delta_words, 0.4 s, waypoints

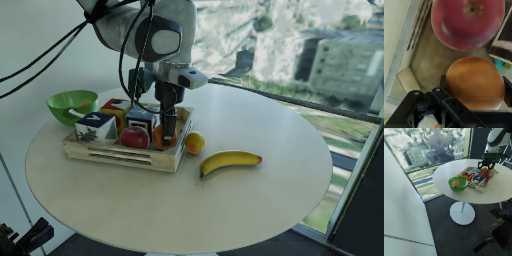R -65 356 572, -12 99 -2, -19 -1 98, 67. Camera 398, 2 50 87, 100 -3 0

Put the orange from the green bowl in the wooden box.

R right 1 down 3 away 1 tipaway 0 close 41
